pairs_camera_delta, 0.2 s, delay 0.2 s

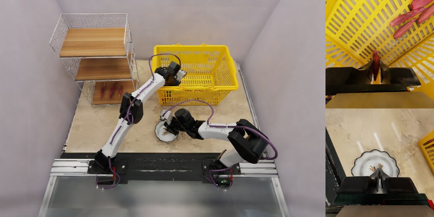R 23 116 984, -72 4 69, 39 -80 45, 5. L 51 -103 1088, 28 16 95, 75 58 -32, 18. Camera 957, 1 -48 -88

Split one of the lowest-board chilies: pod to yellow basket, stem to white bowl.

R: grip=-1 | L: position x=+0 y=-2 z=+1 rotation rx=+0.6 ry=-0.4 rz=-0.5 grip=-1
